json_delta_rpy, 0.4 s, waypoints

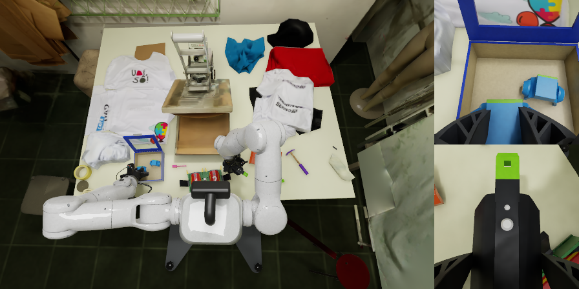R 259 -100 136, -19 -20 -96, -86 50 7, 58. L 236 438 127, 57 9 -81, 13 -99 -1, 30. Camera -15 -31 1343, 32 2 -95, 2 -100 -1

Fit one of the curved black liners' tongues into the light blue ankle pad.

{"right": {"position": {"x": -1.0, "y": 5.8, "z": 6.1}, "rotation": {"roll": 1.0, "pitch": 0.2, "yaw": -0.8}, "grip": 0.52}, "left": {"position": {"x": -0.2, "y": -0.1, "z": -0.2}, "rotation": {"roll": 0.0, "pitch": -0.1, "yaw": 0.0}, "grip": 0.00}}
